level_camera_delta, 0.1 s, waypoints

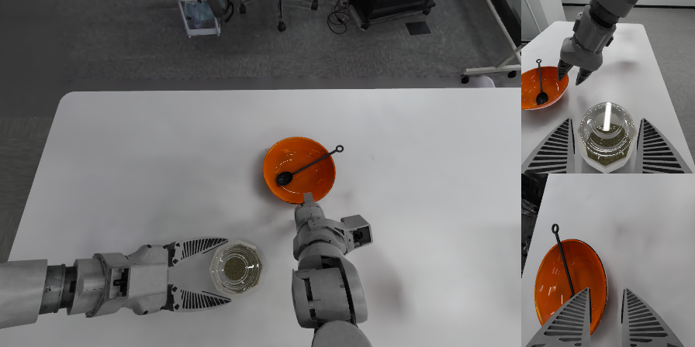R 126 629 139, 12 84 53, 22 49 -84, 48. L -75 519 -12, 74 67 7, 9 0 -100, 99. Camera 705, 0 94 34, 100 0 0

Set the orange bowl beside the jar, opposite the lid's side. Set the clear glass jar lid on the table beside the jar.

R502505507500500500498 L507505501499500500501
